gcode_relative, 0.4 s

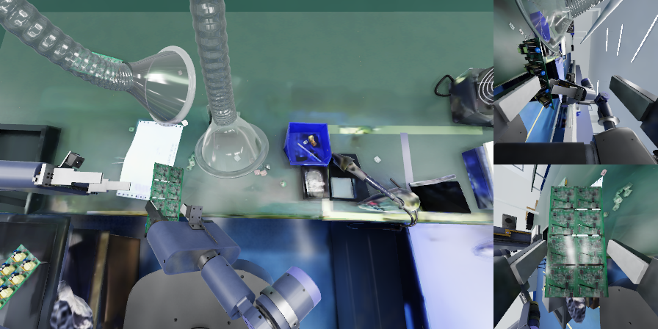R 437 6 142, 53 65 -54, -1 -63 -77, 78. L 480 98 218, 0 -100 0, -1 0 100, 90. Camera 410 -187 686, 23 4 -97, 3 -100 -4

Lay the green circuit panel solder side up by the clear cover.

T1 G91 G1 X1.6 Y-12.3 Z-20.5 A-11.3 B0.2 C0.0 S37.2
T2 G91 G1 X0.1 Y-0.2 Z0.4 A0.0 B0.0 C0.0 S89.0
